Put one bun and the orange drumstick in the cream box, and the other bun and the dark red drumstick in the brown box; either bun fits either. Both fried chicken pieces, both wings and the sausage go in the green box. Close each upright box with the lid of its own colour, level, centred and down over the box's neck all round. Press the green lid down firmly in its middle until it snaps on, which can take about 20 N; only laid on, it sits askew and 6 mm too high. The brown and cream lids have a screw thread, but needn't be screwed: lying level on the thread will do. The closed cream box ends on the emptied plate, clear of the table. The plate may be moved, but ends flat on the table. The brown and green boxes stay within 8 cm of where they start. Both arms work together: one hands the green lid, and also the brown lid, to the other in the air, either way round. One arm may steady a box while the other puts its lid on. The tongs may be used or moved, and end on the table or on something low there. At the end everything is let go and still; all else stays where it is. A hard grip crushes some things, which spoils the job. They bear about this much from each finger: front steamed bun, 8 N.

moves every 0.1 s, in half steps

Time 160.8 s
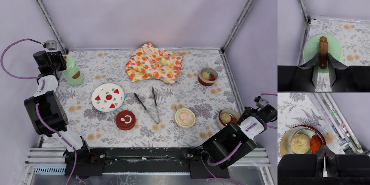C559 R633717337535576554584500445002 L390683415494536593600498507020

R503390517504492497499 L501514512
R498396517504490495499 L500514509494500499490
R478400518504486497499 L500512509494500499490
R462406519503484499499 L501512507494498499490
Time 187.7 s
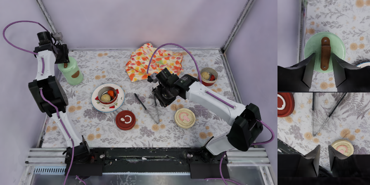C559 R526697353472591531573500568022 L388690422493574567600501509040

L505586485485502495500
L505592480480502495500
L508598475477500493500
L510604471474500494500
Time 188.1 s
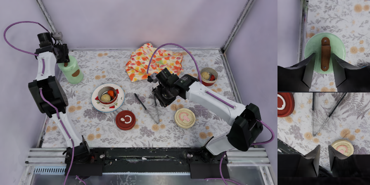C559 R526697353472591531573500568022 L388690424493570571600501509040

L510608467470500492500
L508616461468500493500
L509616458466498492500
L510616456464498491500
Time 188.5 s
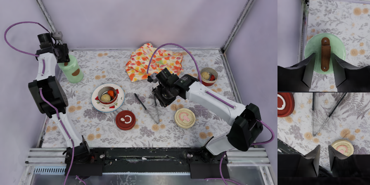C559 R526697353472591531573500568022 L388690425493568573600502508040

L509616453462498491500
L509616453462498491500
L509616453462498491500
L510616452461498490500
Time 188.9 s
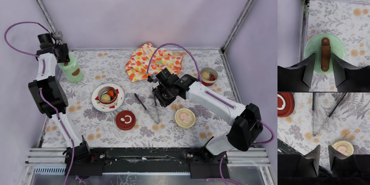C559 R526697353472591531573500568022 L388690426493567574600502508040

L510616452461498490500
L511616450461498490500
L511616450461498490500
L511616450461498490500
L511618450461498490500
L511616450460498491500
L513620451460498491500
L511622450460498491500
L509630449460498491500
L509638449458498491500
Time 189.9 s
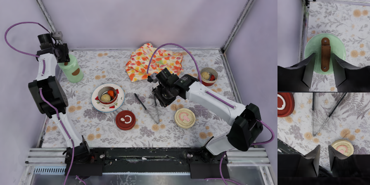C559 R526697353472591531573500568022 L388690426493566575600502508040

L510638447458498491500
L511636445456498490500
L510638443454498489500
L511636441454498489500
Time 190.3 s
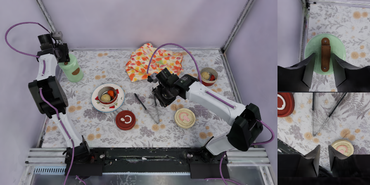C559 R526697353472591531573500568022 L387690427492565576600502508040

L511636441452498488500
L514638440452498488500
L514638440452498488500
L513636442454498489500
L513636442452498488500
L514638440452498488500
L514638440452498488500
L513636442452498488500
L514636440452498488500
L500500500500500500500
hold
L502504496
L502508496
L502510496
L502512496
L504520497
L504528495
L503528495
L502534492494500499500
L503540488492500498500
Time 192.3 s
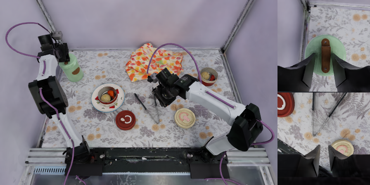C559 R526697353472591531573500568022 L387690428492562578600503508040

L504546487490500497500
L505546485490500497500
L506552483487500496500
L507556481487500496500
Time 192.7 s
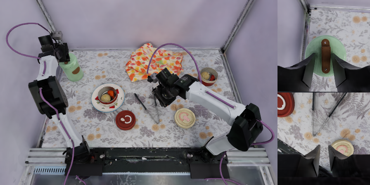C559 R526697353472591531573500568022 L387690429492560580600504507040

L506558478485500495500
L506558478485498495500
L507558477480498495500
L507558477480498495500
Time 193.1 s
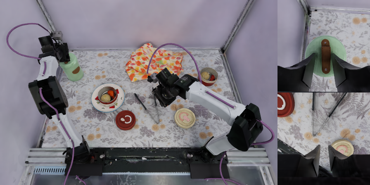C559 R526697353472591531573500568022 L387690430492558581600504507040

L508558475480498495500
L506558474480498495500
L506556474480498495500
L506556474480498495500
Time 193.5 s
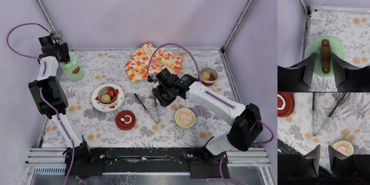C559 R526697353472591531573500568022 L387690430492558581600504507040

L506556474480498495500
L506556474480498495500
L506556474480498495500
L506558474480498495500
L506550470480498495500
L507544463478498494500
L512524452478498494500
L515502441478498494500
L520474436480500495500
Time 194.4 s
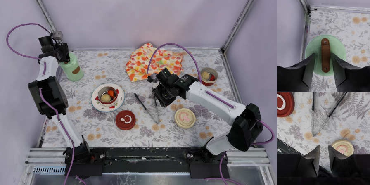C559 R526697353472591531573500568022 L387690428492560580600504508040

L520446436485502495500
L524414447494506499500
L526378459505512503500
L539364461519518507486
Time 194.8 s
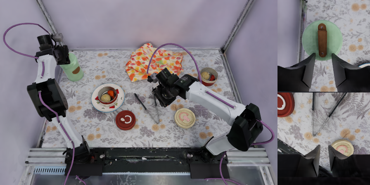C559 R526697353472591531573500568022 L390687420494568573600502507038

L553354455530522508486
L569382445532526507490
L578418436530526506500
L574448449526526506500
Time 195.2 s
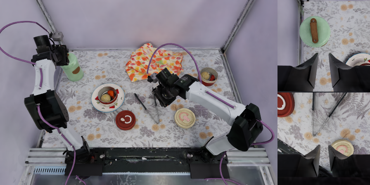C559 R526697353472591531573500568022 L397677411498563577600503500026

L569464458526524506500
L564464464528524507500
L558462468529522505500
L559460466529522505500
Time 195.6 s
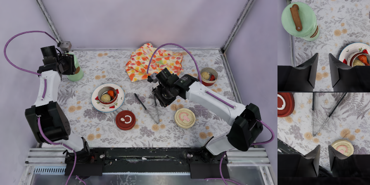C559 R526697353472591531573500568022 L407682400505563578600503491026

L560462467529522505500
L566474461527524504500
L549468477525520503500
L546468478525518503500
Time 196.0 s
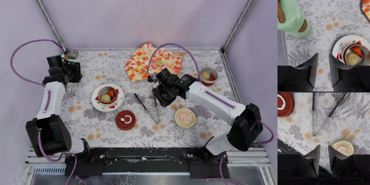C559 R526697353472591531573500568022 L416685392511560579598504483026

L549472477523518502500
L556484467521520502500
L563488462518522500500
L562488464518522500500
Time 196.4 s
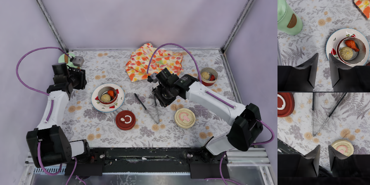C559 R526697353472591531573500568022 L422689385516560578597504477026

L560490465518520500500
L559496462516520499500
L560498460514520498500
L560500460512520499500
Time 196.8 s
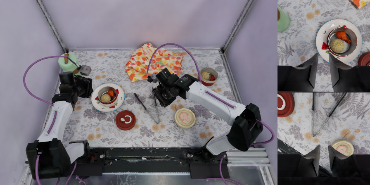C559 R526697353472591531573500568022 L432695375523561576595504468026

L544488477512514497500
L545492475510514498500
L544502468506512496500
L549512459502512496500
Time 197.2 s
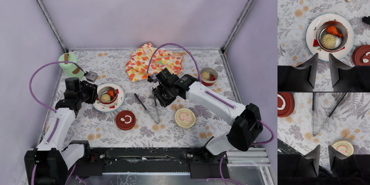C559 R526697353472591531573500568022 L438698369529561574592504461026

L554516453500512496500
L553518455497510496500
L556524449495510497500
L537512465497504496500
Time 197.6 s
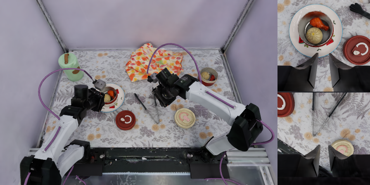C559 R526697353472591531573500568022 L448705359536565567587502451026

L535514466495502497500
L535512466495500497500
L543518461494504499500
L535512468495502497500
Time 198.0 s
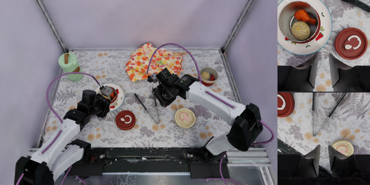C559 R526697353472591531573500568022 L455710352539569561584501446026

L524506478497498496500
L519502485497496496500
L521502484
L523500485500500496500
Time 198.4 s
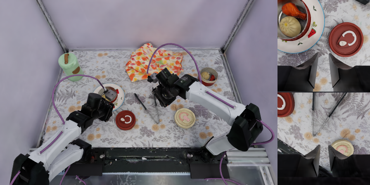C559 R526697353472591531573500568022 L458713348539572558583500444026

L519498489
L516494494501498494500
L512490499503496495500
L513488500503498495500
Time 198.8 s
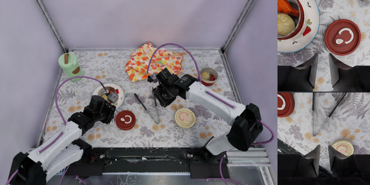C559 R526697353472591531573500568022 L460715346539573556583500444026

L515492496
L516494494500498496500
L512492497
L507488504503496495500
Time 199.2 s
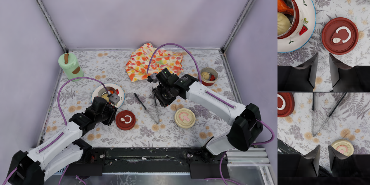C559 R526697353472591531573500568022 L461716344539574555582500442026

L505486507503496495500
L505486507503496495500
L505486507503496495500
L505486507503496495500
